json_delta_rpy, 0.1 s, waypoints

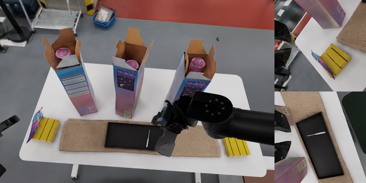R 421 -130 205, 19 12 -97, 38 91 19, 20. L 425 440 233, 70 -9 -71, -33 84 -43, 15. Camera 156 2 937, 50 -5 -86, -1 -100 5

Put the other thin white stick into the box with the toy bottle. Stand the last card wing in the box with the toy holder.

{"right": {"position": {"x": -7.5, "y": 20.3, "z": -70.8}, "rotation": {"roll": -8.8, "pitch": -3.5, "yaw": 7.0}}, "left": {"position": {"x": -22.8, "y": 10.9, "z": -64.8}, "rotation": {"roll": 14.8, "pitch": 6.7, "yaw": -18.2}, "grip": 0.17}}
